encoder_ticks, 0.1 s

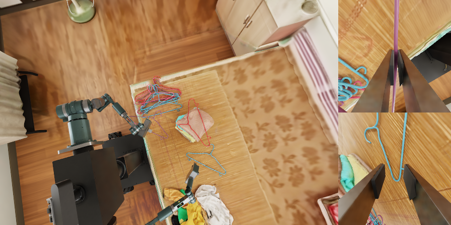R joints -76 80 72 -74 31 55 51, 567 -177 99, 42 36 -83, -55 -62 -55, 30. L joints -81 -69 150 -114 -4 87 -21, 249 238 79, 1 -8 -100, -66 -75 5, 5. Camera 425 119 1401, 5 17 -99, 96 -28 0
1189,2963,2872,1210,2397,2678,2628,30,1122,1267,3759,754,2000,3032,1805,5

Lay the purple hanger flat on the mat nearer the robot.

1189,2963,2872,1210,2397,2678,2628,30,1081,1199,3782,792,1976,3047,1911,0
